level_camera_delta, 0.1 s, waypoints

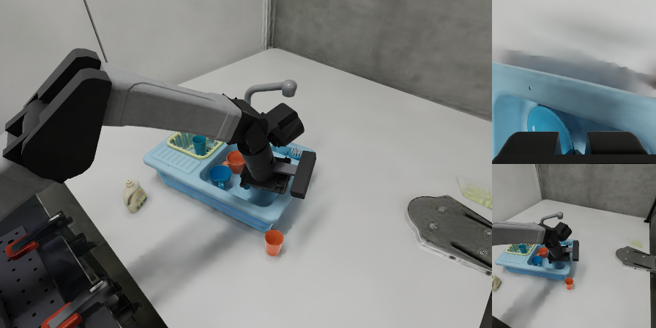R 23 487 449, 27 93 26, -35 34 -87, 2. Camera 568, 0 68 73, 100 0 0

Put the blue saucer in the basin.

R496504498499500501498
